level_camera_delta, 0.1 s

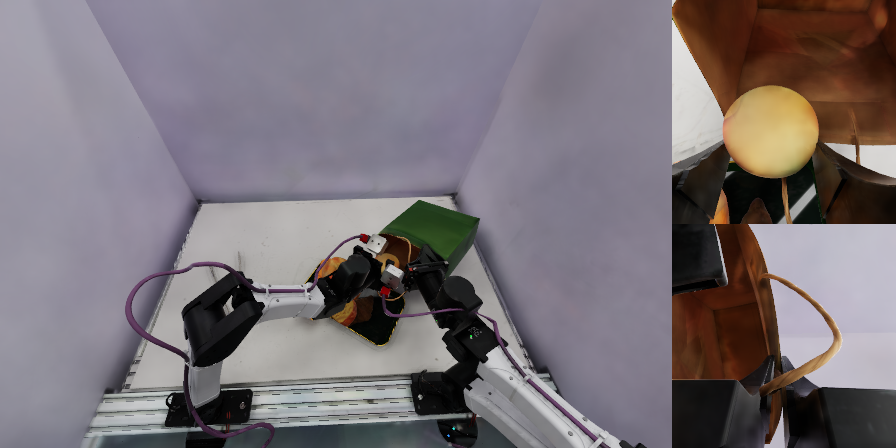R 227 566 397, -24 8 97, 10 -99 11, 8. L 140 683 410, 65 29 70, 76 -23 -61, 70. Camera 819, 0 76 65, 100 0 0

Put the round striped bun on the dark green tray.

R499502500499500501492 L494491508501500501495
